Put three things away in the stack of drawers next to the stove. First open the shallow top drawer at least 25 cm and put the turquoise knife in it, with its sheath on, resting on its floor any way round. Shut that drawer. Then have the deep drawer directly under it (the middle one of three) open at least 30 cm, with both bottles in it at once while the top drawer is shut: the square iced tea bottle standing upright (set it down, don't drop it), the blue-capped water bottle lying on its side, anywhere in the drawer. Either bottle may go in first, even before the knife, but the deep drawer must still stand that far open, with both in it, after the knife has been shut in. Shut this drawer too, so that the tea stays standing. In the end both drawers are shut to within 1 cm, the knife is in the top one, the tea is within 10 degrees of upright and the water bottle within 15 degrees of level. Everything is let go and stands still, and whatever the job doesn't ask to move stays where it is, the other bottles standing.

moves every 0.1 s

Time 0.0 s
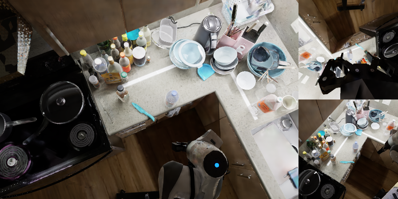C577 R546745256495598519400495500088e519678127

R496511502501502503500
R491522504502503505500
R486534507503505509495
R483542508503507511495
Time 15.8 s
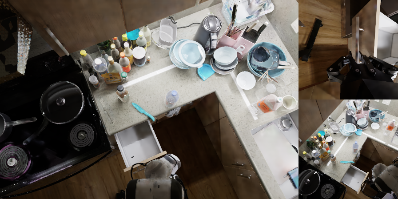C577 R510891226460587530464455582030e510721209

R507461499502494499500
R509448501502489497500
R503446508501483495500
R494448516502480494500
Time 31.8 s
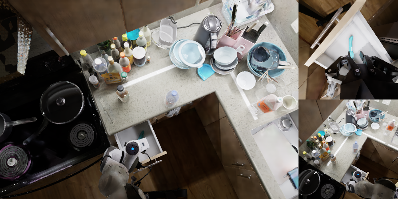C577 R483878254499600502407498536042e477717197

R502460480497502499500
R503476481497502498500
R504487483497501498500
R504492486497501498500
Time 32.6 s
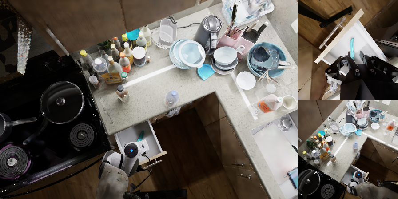C577 R484870250500600501407500536042e477710190

R499494497
R500497499
hold
R501501501
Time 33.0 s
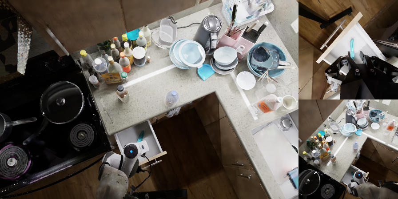C577 R484868249500600500407500537042e478708189

R501502502
R500502502
R500502502
R500502502
R500502502
R500502502
R500502502
R503502499499503503500
R506501496498505506500
R511499490496509512500
R514496485495512516500
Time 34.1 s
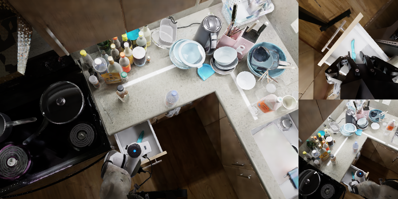C577 R486869247496600497409498542042e481708191

R517491482495514520500
R518487480495515522500
R518486477496516523500
R517486475497517523500
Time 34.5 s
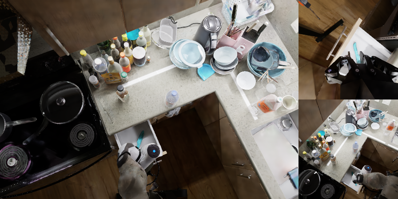C577 R493869242476597492420484558042e495705195

R519490473499518521500
R521493472501519519500
R524500470505520516500
R526505470509522512500
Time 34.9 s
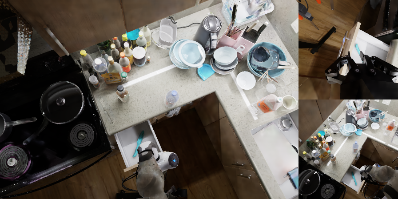C577 R501869234457590499438471573042e508703196

R518504477508516507500
R520509478509515503493
R521513479511516501493
R515513483510513500500
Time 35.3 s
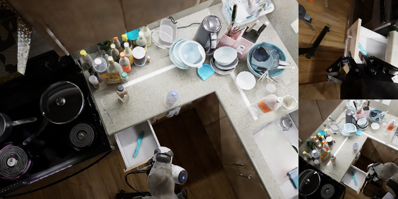C577 R508871228453587515453461579034e515704197

R516524482509513499500
R517534484510515498500
R514530488508511498500
R506537493505507497500
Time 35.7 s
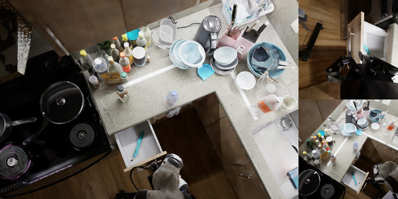C577 R510877225455585529464453581034e518709201

R499541500502504497500
R493541508501503497495
R490542509500501497495
R492533505500500496494
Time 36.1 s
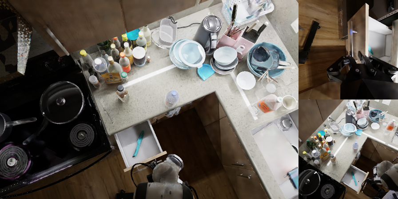C577 R509885227456584532467451581029e518716206

R496524500499500496500
R499516498499500496500
R501510497500500496500
R502507497500500496500
